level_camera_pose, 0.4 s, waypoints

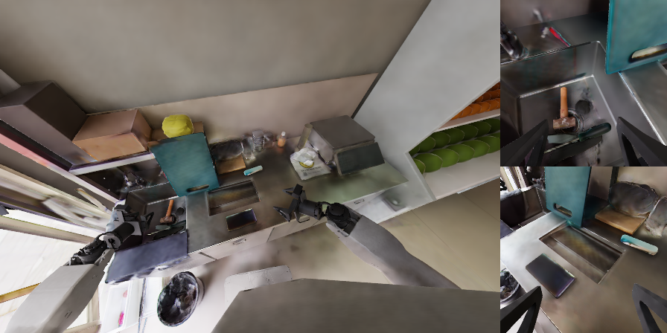R 128 559 253, -77 42 48, 53 0 85, 88. L -495 649 221, 3 58 82, 100 0 -4, 69. Base. Head -8 52. Camera 778, 0 79 61, 100 0 0
R532640313423542548553500585088 L376662305503558582600500496069 B500500500 E500500

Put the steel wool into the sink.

R532640313423543548553500584090 L376662306503557582600500496070
